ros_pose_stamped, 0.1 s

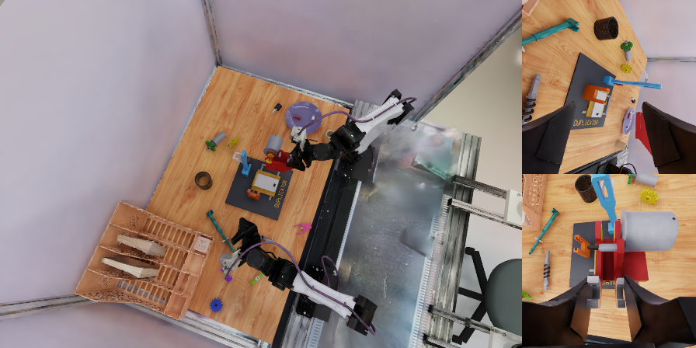R 248 -113 253, 85 16 -50, 6 -98 -20, 40. L 325 191 222, 82 -34 -46, 26 -50 82, 84. Camera 214 303 1349, 10 -28 -95, -94 -34 0
right_pose: {position: {x: 0.2475, y: -0.1132, z: 0.2529}, orientation: {x: -0.867, y: 0.023, z: -0.487, w: 0.105}}
right_gripper: {position: 0.0401}
left_pose: {position: {x: 0.3246, y: 0.1914, z: 0.2216}, orientation: {x: 0.787, y: 0.335, z: 0.363, w: 0.369}}
left_gripper: {position: 0.0839}

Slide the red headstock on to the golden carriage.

right_pose: {position: {x: 0.2155, y: -0.1173, z: 0.2537}, orientation: {x: -0.872, y: 0.021, z: -0.478, w: 0.100}}
right_gripper: {position: 0.0000}
left_pose: {position: {x: 0.3246, y: 0.1914, z: 0.2215}, orientation: {x: 0.787, y: 0.334, z: 0.363, w: 0.370}}
left_gripper: {position: 0.0840}
